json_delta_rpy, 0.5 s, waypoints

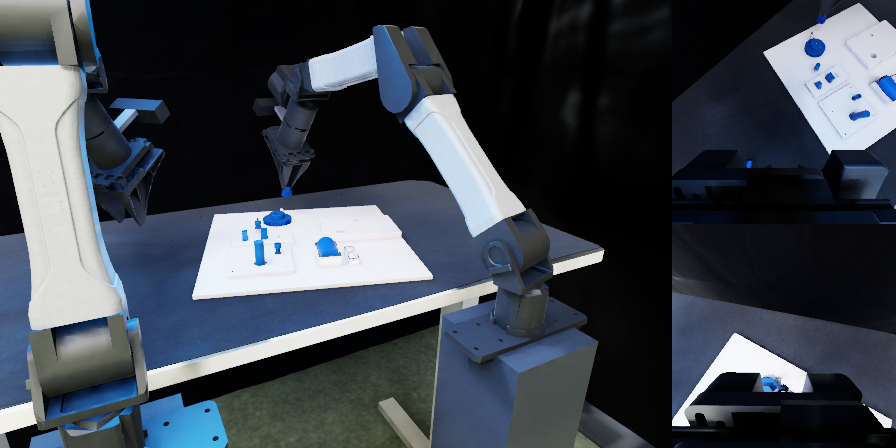R 543 -118 84, 56 14 -82, 20 -98 -3, 12. L 380 205 109, 36 -37 -85, -73 -68 -2, 40. Camera -364 195 344, 85 -40 -35, -43 -90 -1

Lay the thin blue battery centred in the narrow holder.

{"right": {"position": {"x": 12.3, "y": 10.4, "z": -22.0}, "rotation": {"roll": -1.4, "pitch": -1.0, "yaw": 2.3}, "grip": 0.00}, "left": {"position": {"x": 17.1, "y": 63.9, "z": -15.2}, "rotation": {"roll": 0.6, "pitch": 1.9, "yaw": -9.8}, "grip": 0.55}}
